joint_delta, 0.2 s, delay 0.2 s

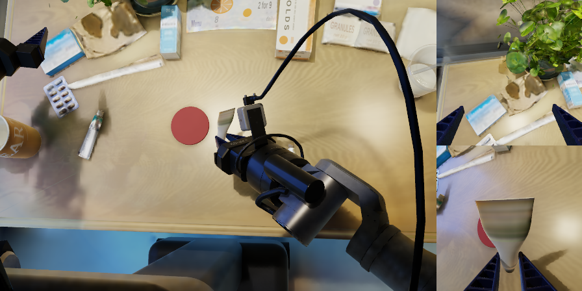R joints -3 -56 47 -115 -34 19 -52, 275 -109 63, 49 59 -64, 32 -81 -49, 22. L joints -8 9 8 -138 14 84 93, 436 229 264, 80 -10 -59, -13 -99 -1, 103. Camera 154 -207 846, 13 13 -98, 1 -99 -13

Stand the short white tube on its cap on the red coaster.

R618569463511674407404495
